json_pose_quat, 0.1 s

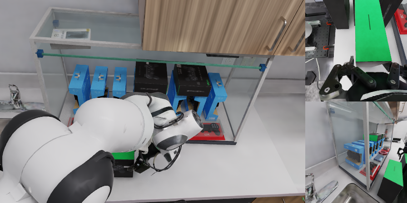R 368 -243 85, 4 62 -79, 100 -7 -1, 74. Camera -122 -204 923, 69 -14 -71, -10 -99 10
{"arm": {"position": [0.368, -0.243, 0.085], "rotation": [0.225, -0.693, -0.642, -0.237], "gripper": 0.074}}

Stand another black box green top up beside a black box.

{"arm": {"position": [0.366, -0.260, 0.105]}}
